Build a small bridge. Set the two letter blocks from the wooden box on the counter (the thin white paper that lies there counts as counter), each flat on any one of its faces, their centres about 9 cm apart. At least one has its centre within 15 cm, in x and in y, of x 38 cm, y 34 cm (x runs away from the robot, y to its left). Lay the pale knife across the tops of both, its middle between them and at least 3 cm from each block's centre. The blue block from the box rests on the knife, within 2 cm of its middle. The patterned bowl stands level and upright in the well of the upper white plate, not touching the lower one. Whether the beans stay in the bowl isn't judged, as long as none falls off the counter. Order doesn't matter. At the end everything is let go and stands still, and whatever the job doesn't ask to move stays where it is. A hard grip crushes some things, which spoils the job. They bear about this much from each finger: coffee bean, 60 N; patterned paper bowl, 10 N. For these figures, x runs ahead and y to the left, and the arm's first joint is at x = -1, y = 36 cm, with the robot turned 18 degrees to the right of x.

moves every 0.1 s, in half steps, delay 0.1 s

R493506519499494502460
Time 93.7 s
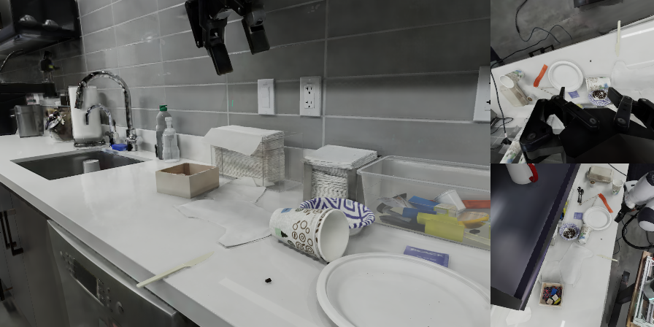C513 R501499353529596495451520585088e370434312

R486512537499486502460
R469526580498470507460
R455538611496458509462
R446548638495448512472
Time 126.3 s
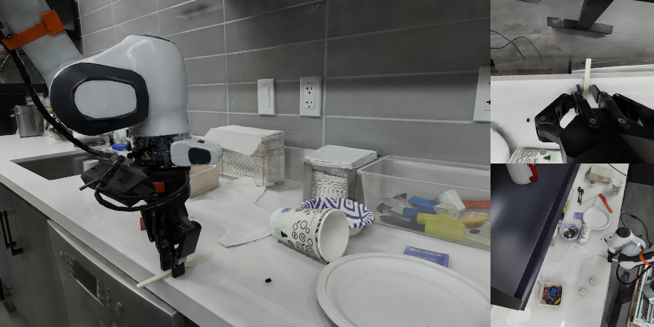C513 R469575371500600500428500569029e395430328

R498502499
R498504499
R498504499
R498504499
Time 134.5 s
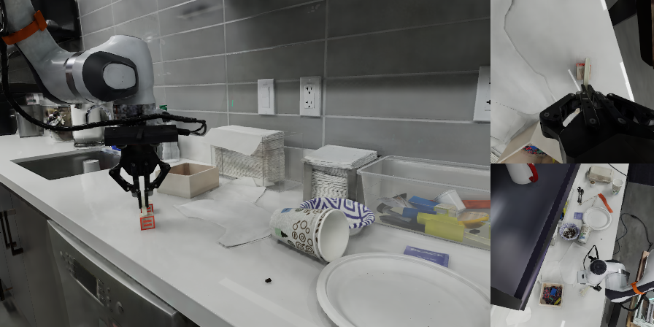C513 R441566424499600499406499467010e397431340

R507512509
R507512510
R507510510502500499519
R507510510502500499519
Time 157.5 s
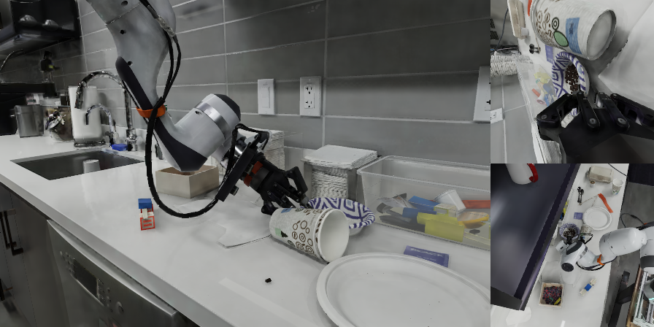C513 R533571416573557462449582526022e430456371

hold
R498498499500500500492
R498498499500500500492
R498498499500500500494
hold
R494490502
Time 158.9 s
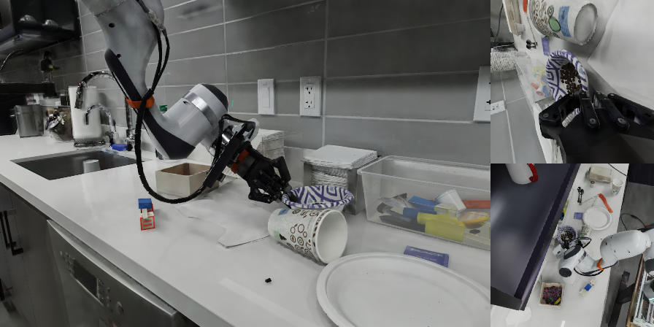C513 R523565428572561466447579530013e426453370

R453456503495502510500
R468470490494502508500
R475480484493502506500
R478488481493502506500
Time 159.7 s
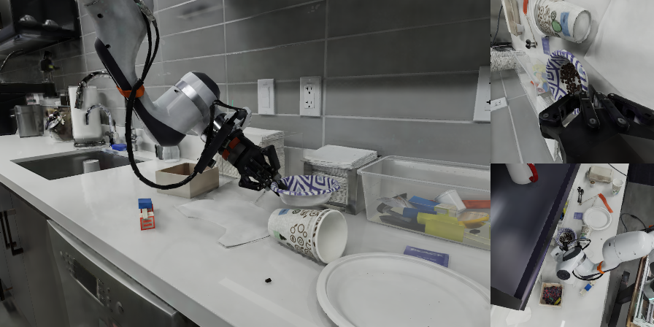C513 R519561430570563465445578530013e423450369

R487492489
R492494494
R497498497
hold
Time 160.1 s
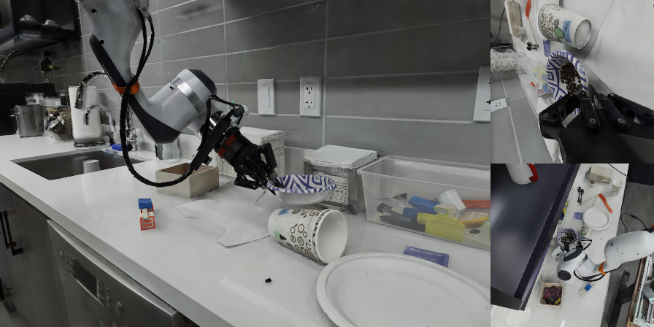C513 R517559428569563464444578529013e422449368

R502502501
R503502503
R503502503
R503502503
R503502503
R503502503
R503502503
R503502503
R503482503
R503464503
R504418501
R504378499501502502500
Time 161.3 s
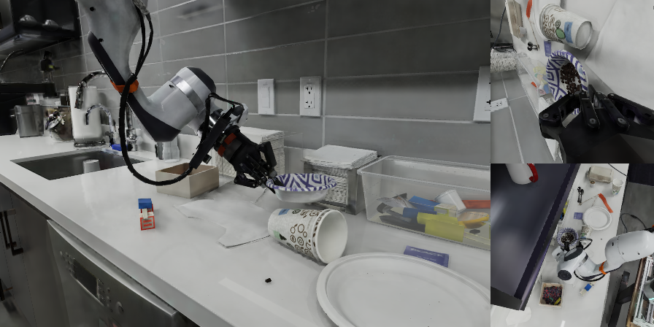C513 R518557428569563464444578529013e420447366

R512366461
R518372426
R528418380
R530464344
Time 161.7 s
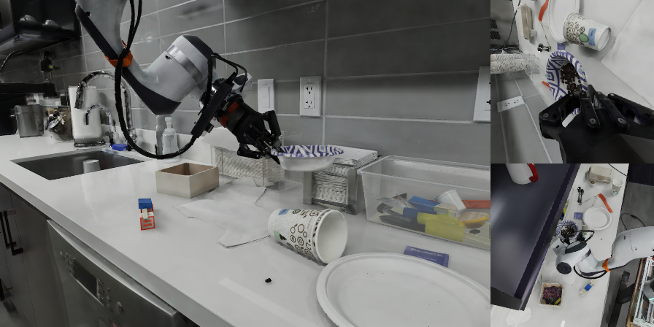C513 R521537422569563463445578530013e416441358

R530496329
R532510329501494504500
R531508331502492501500
R530504335502492501500
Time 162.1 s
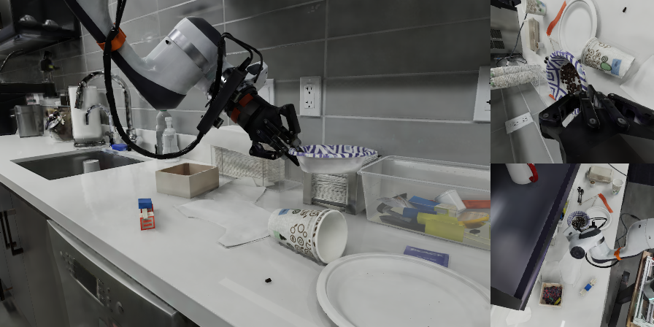C513 R529538396567564462444577530013e413436348

R529506338502494499500
R528512342502494499500
R524532360504494501500
R521550376504494501500
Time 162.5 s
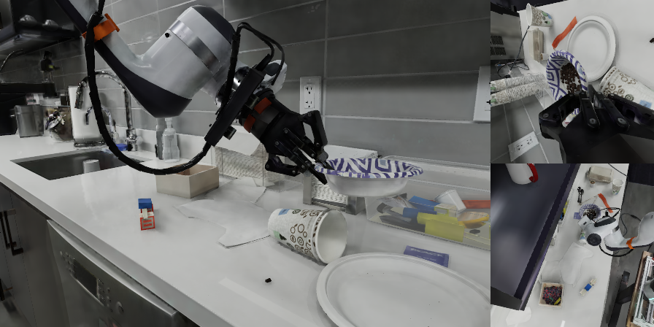C513 R535540371567564462443577529013e412434340

R515572400505496503500
R513590421507496502500
R512594447507498502500
R512596463507498502500
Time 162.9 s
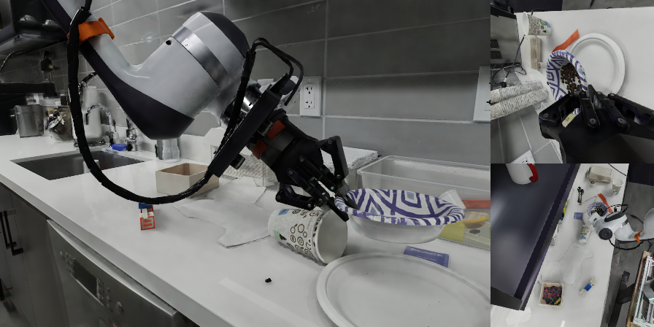C513 R537550356566565463442576529013e415435337

R512578478507498502500
R513560488507498502500
R515534496506498500500
R517516501506498498500
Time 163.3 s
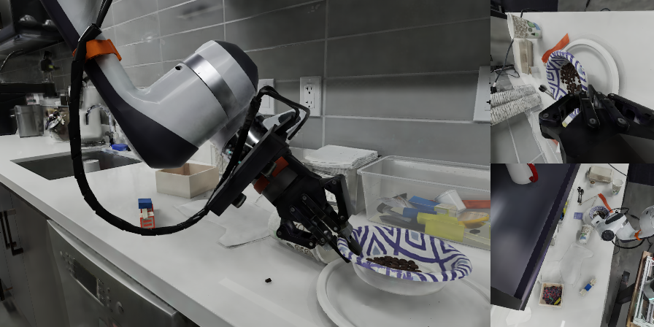C513 R536560352565567464440574530013e420437339

R518506503505498496500
R516502504505498496500
R514504504
R514504504
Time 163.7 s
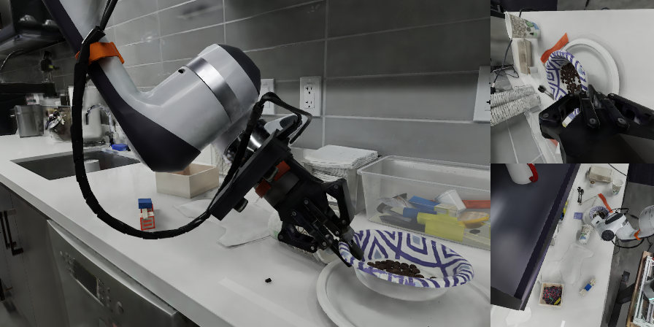C513 R537560352565567464440574530013e421437339

R511504503
R509504502
R504504501
hold
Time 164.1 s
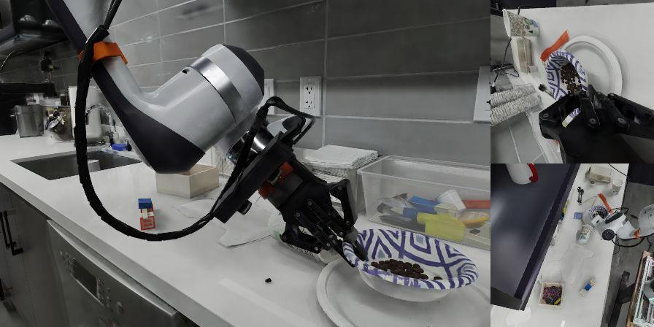C513 R539561353566567466441574531013e422438340

hold
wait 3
R502510499501500502500
R506520498501500504500
R508528498
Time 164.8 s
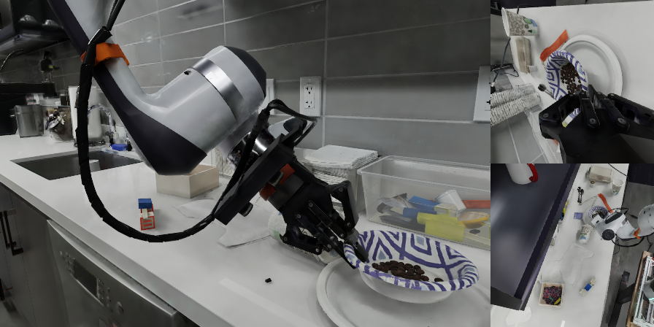C513 R539562353566567466440574531013e423438340

R508530498502500506500
R508530498502500506500
R506528498
R506524498504502505500
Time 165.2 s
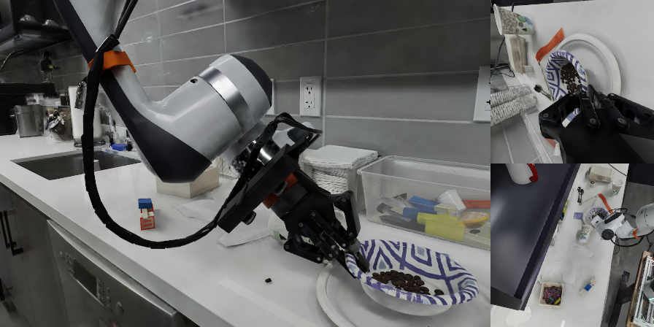C513 R539566353564569467438572531013e426440341

R504522499
R504516499
R501510498
R501506498
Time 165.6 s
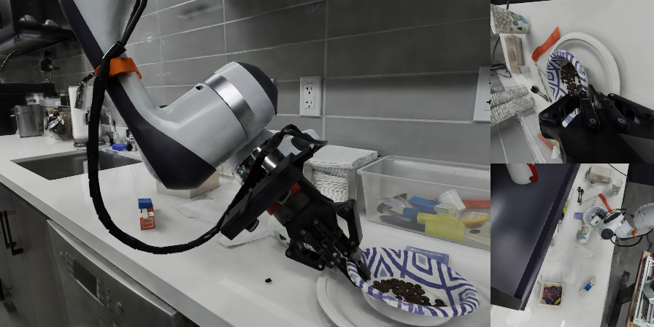C513 R540568353563570467438571532013e427441342

hold
R499502498501500502507
R499502498501500502507
R500502500501500502505
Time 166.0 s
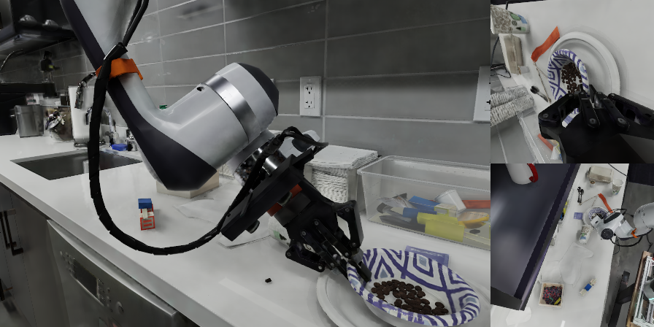C513 R540569352563570468438571532021e428441342

hold
R489490505
R478480510
R468466518
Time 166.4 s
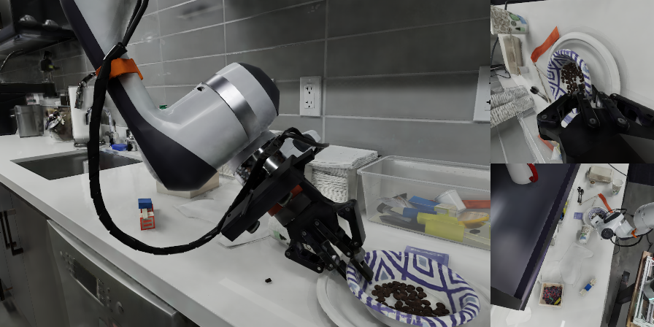C513 R540569352563571468438571534021e427440342

R456452521
R444428522
R433410519
R429400514
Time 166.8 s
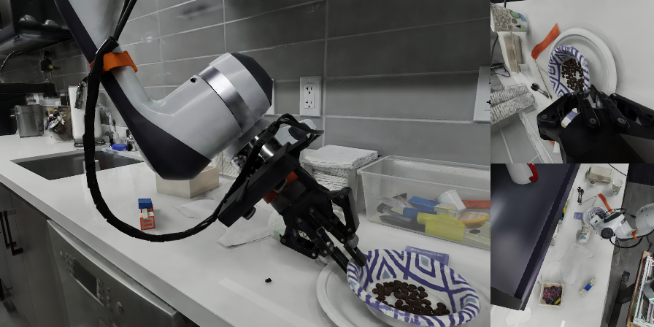C513 R537562357563572469437570534021e422438340

R426398511494500500500
R432416503494500500529
R439436499494500502529
R450462491492500502526
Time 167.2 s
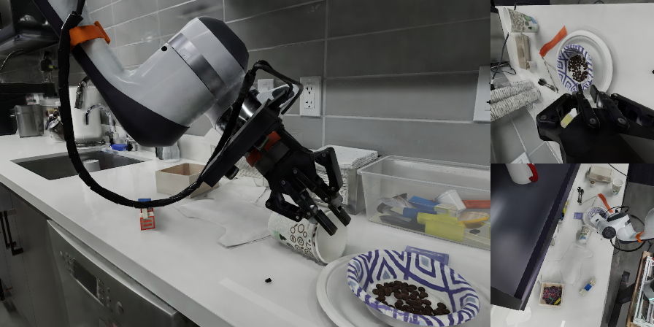C513 R532550360564571470438570535033e413434336

R459480489492502502516
R466490489492502502506
R471494492492502502500
R473494493494500502500
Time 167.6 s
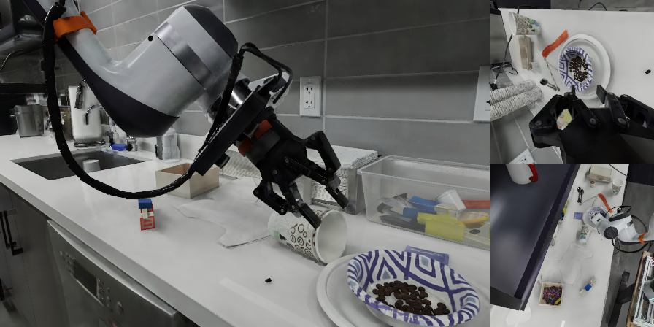C513 R530548360563571469438570534049e409432334

R476494495494500502500
R477492494
R484492496
R491494496
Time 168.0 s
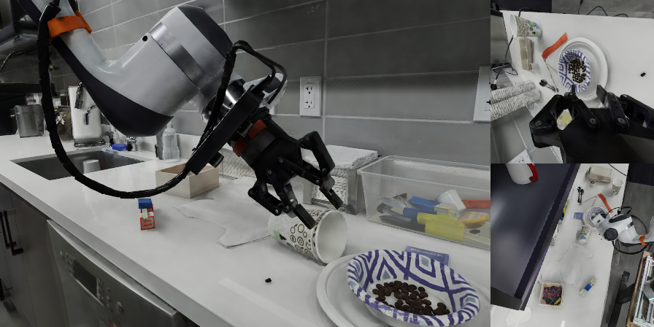C513 R528548359563571467437571533049e408432333

R498496499
hold
hold
R504504501
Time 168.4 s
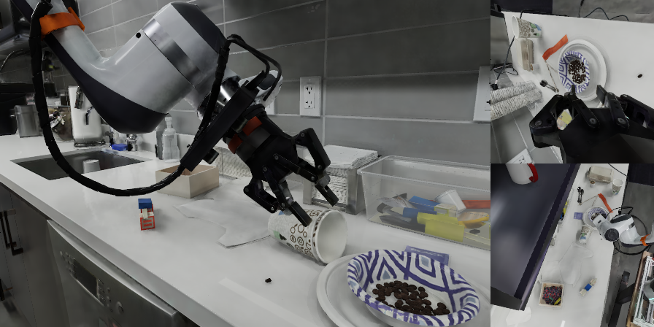C513 R527547359563571467437571532049e406432332

R504504501
R504504501
R504504501
R504504501
R504504501
R504504501
R504504501
R504502501
R504500501
R504500501
R504498501
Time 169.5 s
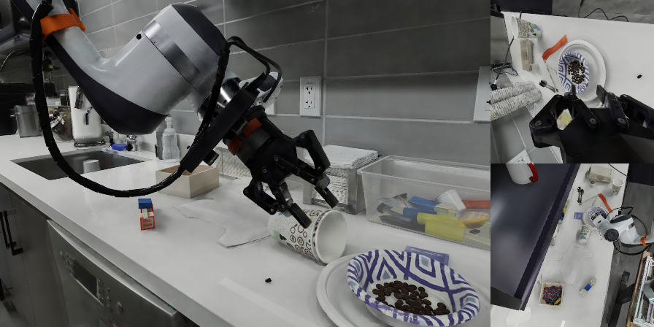C513 R527547359563571467437571532049e407432333

R504498501
R504498501
hold
hold
hold
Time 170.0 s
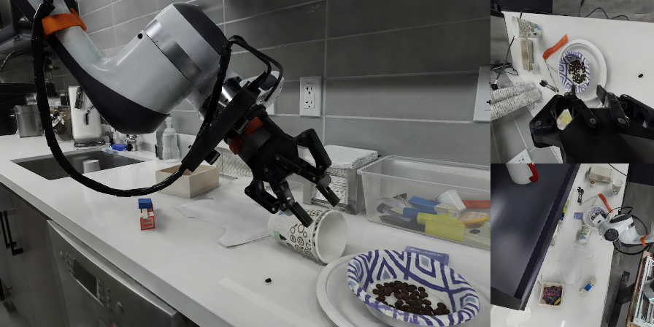C513 R527547359563571467437571532049e407432333

done
